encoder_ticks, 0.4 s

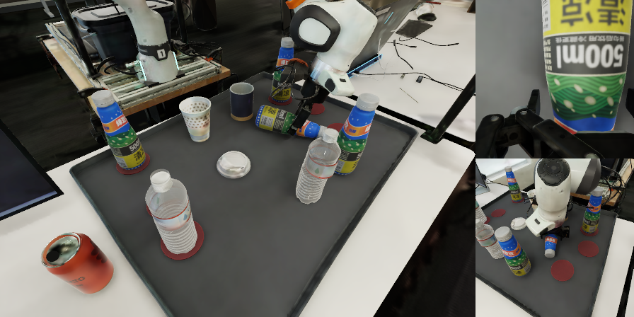R joints 11 44 8 -92 -18 120 1, 594 155 25, -21 -25 -94, -51 85 -11, 88. Camera 943 -350 477, -55 44 -71, 64 77 -1
2173,2551,2142,996,1838,3411,2056,88

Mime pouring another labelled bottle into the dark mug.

2175,2545,2141,991,1838,3410,2057,88
